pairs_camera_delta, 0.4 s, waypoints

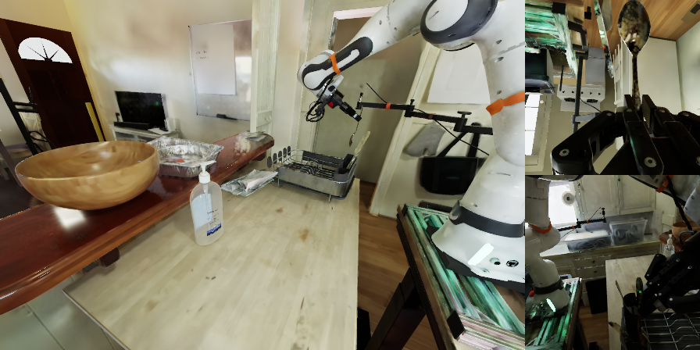R 442 -265 874, 78 63 3, 27 -37 89, 14. Camera 464, 4 -90 -43

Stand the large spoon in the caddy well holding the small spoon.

position x=+16 y=+79 z=+31 rotation rx=+2.1 ry=-0.6 rz=-1.3 grip=-14
